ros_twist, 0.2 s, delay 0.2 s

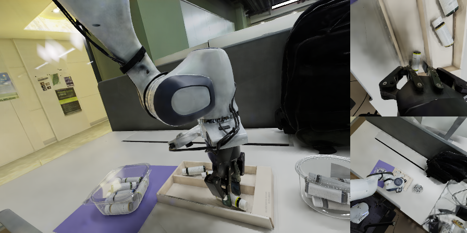R 499 -220 23, 0 0 -100, 95 -30 0, 36. Camera 154 -334 341, 82 52 -24, 48 -85 -22

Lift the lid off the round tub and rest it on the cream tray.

twist: {linear: {x: 0.028, y: -0.023, z: 0.064}, angular: {x: -0.15, y: 0.33, z: 0.63}}
gripper: {position: 0.013}
